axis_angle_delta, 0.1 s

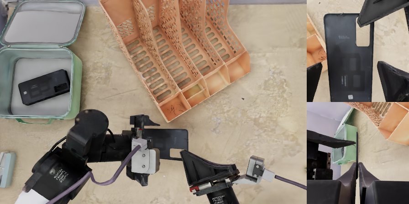R 241 -69 200, 92 33 -21, -2 -50 -87, 3. L 260 5 181, -1 -91 -42, -100 2 0, 88. Camera 299 1 713, 13 2 -99, -1 -100 -2

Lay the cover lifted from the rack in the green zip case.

right position: 0.1 0.0 0.2; rotation: 0.78 -0.49 -0.39 0.3; gripper: 0.0
left position: 0.3 -0.4 -0.6; rotation: 0.76 0.58 -0.29 0.8; gripper: 8.8
